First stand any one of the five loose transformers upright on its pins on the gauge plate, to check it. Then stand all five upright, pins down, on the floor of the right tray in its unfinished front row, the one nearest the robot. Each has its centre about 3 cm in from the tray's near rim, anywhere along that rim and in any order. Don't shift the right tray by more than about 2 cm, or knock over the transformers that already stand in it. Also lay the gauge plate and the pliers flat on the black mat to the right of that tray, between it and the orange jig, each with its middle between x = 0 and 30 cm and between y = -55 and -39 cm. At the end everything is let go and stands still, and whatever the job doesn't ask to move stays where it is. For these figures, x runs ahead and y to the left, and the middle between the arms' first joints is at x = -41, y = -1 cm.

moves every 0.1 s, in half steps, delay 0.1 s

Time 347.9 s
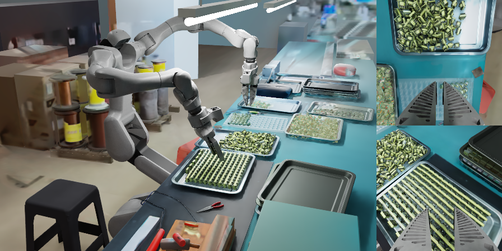C520 R531680645542589516539498408060e425600602 L581663775502600509406499535015e504543790

R509508665505498488500e537548523
R509506667507500488500e546556531
R501516674508498490500
R503510673508498490500
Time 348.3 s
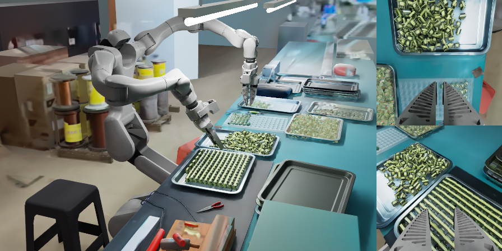C520 R534680676551584518538497408060e433608608 L581663775502600509406499535015e504543790

R503508675508498490500
R503508675507498488500
R502506678509498487500
R502506678509498487500
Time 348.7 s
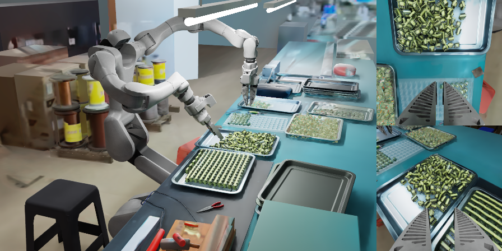C520 R536680709558578521537497407060e446615620 L581663775502600509406499535015e504543790

R501506676508498490500
R505502675507500488500e617404589
R528474666507502481500e619382611
R533464669507500480500
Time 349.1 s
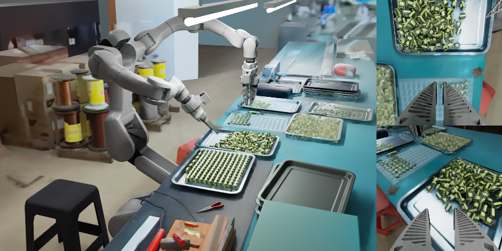C520 R535685737562575524536499407060e461612636 L581663775502600509406499535015e504543790

R522476674506498482500
R511492673504498484500e540472665
R508500663505498486500
R507508658505498488500
